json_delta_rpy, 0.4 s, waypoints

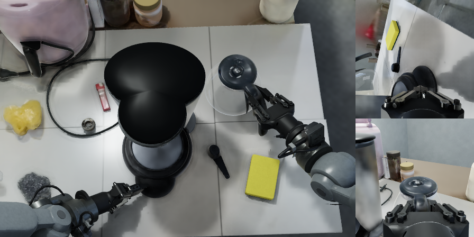R 583 -191 171, 80 46 -38, 49 -87 0, 29. L 385 78 32, 40 -74 -53, -34 42 -84, 0. Camera 121 4 1244, 35 -1 -94, -3 -100 0

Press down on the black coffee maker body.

{"right": {"position": {"x": 0.4, "y": 0.1, "z": 0.8}, "rotation": {"roll": 0.0, "pitch": -0.1, "yaw": 0.0}, "grip": 0.00}, "left": {"position": {"x": 0.6, "y": -0.3, "z": -5.1}, "rotation": {"roll": 0.1, "pitch": 0.0, "yaw": 0.0}}}
